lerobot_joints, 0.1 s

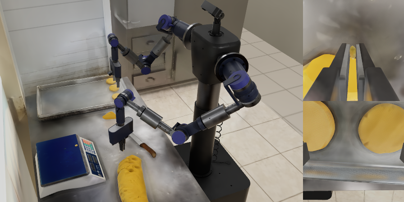R joints 118 -68 -68 -105 14 138 -5, 420 -479 113, 2 0 -100, 2 -100 0, 90. L joints 35 96 -60 -63 -23 112 13, 557 157 75, 1 1 -100, -87 -49 -1, 6. Camera 864 1473 1310, -28 -78 -56, -94 34 0
{"right_j1.pos": 118.1, "right_j2.pos": -67.9, "right_j3.pos": -67.6, "right_j4.pos": -105.2, "right_j5.pos": 14.2, "right_j6.pos": 138.2, "right_j7.pos": -4.7, "right_grip.pos": 100, "left_j1.pos": 35.3, "left_j2.pos": 96.1, "left_j3.pos": -60.3, "left_j4.pos": -62.7, "left_j5.pos": -23.2, "left_j6.pos": 111.8, "left_j7.pos": 12.8, "left_grip.pos": 7}

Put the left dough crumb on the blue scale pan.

{"right_j1.pos": 118.1, "right_j2.pos": -67.9, "right_j3.pos": -67.6, "right_j4.pos": -105.2, "right_j5.pos": 14.2, "right_j6.pos": 138.2, "right_j7.pos": -4.7, "right_grip.pos": 99, "left_j1.pos": 34.7, "left_j2.pos": 96.4, "left_j3.pos": -59.9, "left_j4.pos": -61.6, "left_j5.pos": -23.3, "left_j6.pos": 110.9, "left_j7.pos": 11.2, "left_grip.pos": 5}
